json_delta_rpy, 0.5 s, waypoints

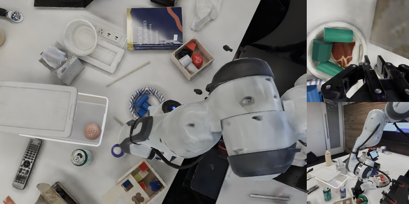R 393 208 89, 10 34 -93, 31 88 36, 21. Camera 355 257 1264, 7 -19 -98, -93 -38 0

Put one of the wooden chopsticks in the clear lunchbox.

{"arm": {"position": {"x": -7.1, "y": -3.4, "z": -28.6}, "rotation": {"roll": 0.0, "pitch": 0.0, "yaw": -0.1}, "grip": 0.25}}
